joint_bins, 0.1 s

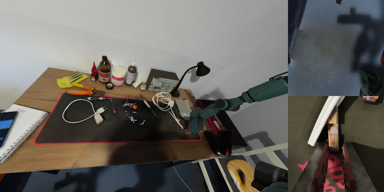R joints 73 45 71 106 -30 12 -60, 486 -544 17, 4 3 -100, 66 -75 0, 12. L joints -82 -89 105 -102 18 46 -23, 393 407 -328, 29 0 -96, 2 -100 0, 86. Base. Head -28 52. Camera 389 -21 558, 54 -44 -72, -37 -89 27

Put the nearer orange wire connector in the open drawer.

127 128 129 128 128 128 128 0 128 128 128 128 128 128 128 255 128 128 128 128 128
